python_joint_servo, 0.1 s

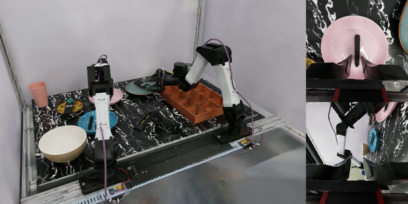R joints 15 116 50 66 -54 90, 377 -37 158, 36 93 -1, -1 0 -100, 40. L joints -16 148 130 -39 2 3, 577 136 24, 52 -19 -83, -34 -94 0, 31. Camera -633 421 705, 78 -37 -51, -44 -90 0
right.servo_j([0.269, 2.030, 0.867, 1.152, -0.935, 1.574])
right.gripper.move(0.040)
left.servo_j([-0.279, 2.578, 2.268, -0.676, 0.039, 0.053])
left.gripper.move(0.031)

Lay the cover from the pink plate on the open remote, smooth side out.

right.servo_j([0.269, 2.030, 0.867, 1.152, -0.934, 1.574])
left.servo_j([-0.279, 2.590, 2.290, -0.695, 0.041, 0.053])
left.gripper.move(0.028)
